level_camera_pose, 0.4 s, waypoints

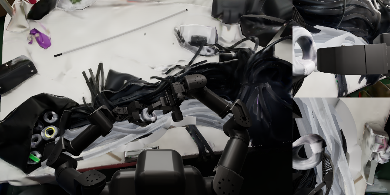R 64 1020 362, -44 88 -17, -87 -47 -18, 94. L 36 1052 364, 82 55 16, 19 0 -98, 83. Camera 1207, 1 91 42, 100 -1 0
R516755341456588483413453482094 L509763341582555516519500402083

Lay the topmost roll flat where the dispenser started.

R509761340456588481414453482094 L509763341582556516519500402055
